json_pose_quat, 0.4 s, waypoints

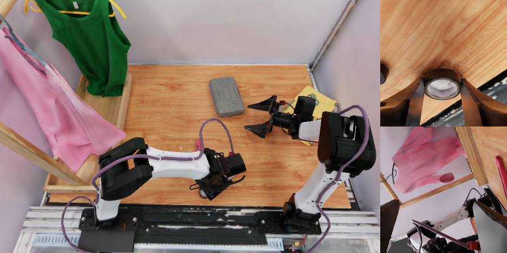R 354 -191 129, 40 90 -17, -43 3 -90, 87. L 105 -30 14, 9 -11 -99, -79 -61 0, 41. Camera -118 11 854, 51 3 -86, 2 -100 -2
{"right": {"position": [0.354, -0.191, 0.129], "rotation": [0.645, -0.697, 0.312, -0.001], "gripper": 0.087}, "left": {"position": [0.105, -0.030, 0.014], "rotation": [0.032, 0.895, -0.439, 0.065], "gripper": 0.041}}

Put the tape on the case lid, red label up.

{"right": {"gripper": 0.088}, "left": {"position": [0.125, -0.046, 0.082], "rotation": [0.085, 0.884, -0.446, 0.109], "gripper": 0.000}}
